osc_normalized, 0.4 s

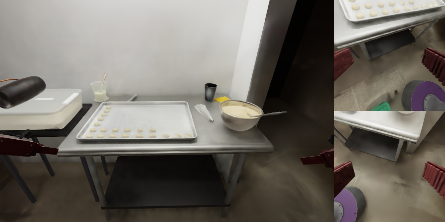R 548 -484 181, 60 22 -77, 34 -94 0, 92. L 609 443 152, 57 -43 -70, -43 -88 20, 92. Base. Head 0 29. Camera 170 1 559, 87 0 -49, 0 -100 0

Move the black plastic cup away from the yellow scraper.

[0.435, 0.410, 0.316, -0.022, 0.092, -0.353, -1.00, 0.220, -0.108, 0.507, 0.242, 0.115, 0.298, -1.00, -0.001, 0.000, 0.002, 0.000, 0.000]
